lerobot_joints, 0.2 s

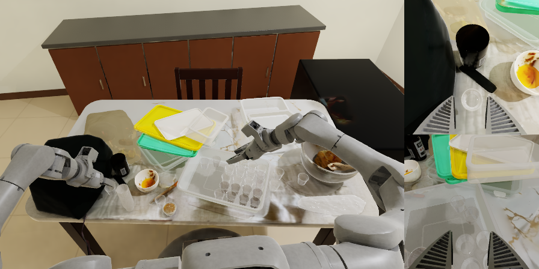R joints -35 -61 -52 -103 55 -54 26, 604 -139 103, 38 52 -77, 77 -63 -5, 61. L joints 60 76 20 -103 -85 71 7, 543 399 77, 43 -11 -90, -26 -97 0, 54. Camera -112 41 914, 73 -5 -68, -9 -100 -3
{"right_j1.pos": -35.1, "right_j2.pos": -61.2, "right_j3.pos": -51.7, "right_j4.pos": -103.3, "right_j5.pos": 55.0, "right_j6.pos": -53.5, "right_j7.pos": 26.4, "right_grip.pos": 50, "left_j1.pos": 59.9, "left_j2.pos": 75.8, "left_j3.pos": 20.3, "left_j4.pos": -102.8, "left_j5.pos": -84.7, "left_j6.pos": 71.2, "left_j7.pos": 7.4, "left_grip.pos": 45}

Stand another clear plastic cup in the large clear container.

{"right_j1.pos": -44.4, "right_j2.pos": -70.7, "right_j3.pos": -43.6, "right_j4.pos": -106.3, "right_j5.pos": 47.0, "right_j6.pos": -50.4, "right_j7.pos": 39.1, "right_grip.pos": 52, "left_j1.pos": 59.9, "left_j2.pos": 75.8, "left_j3.pos": 20.3, "left_j4.pos": -102.8, "left_j5.pos": -84.7, "left_j6.pos": 71.2, "left_j7.pos": 7.4, "left_grip.pos": 44}
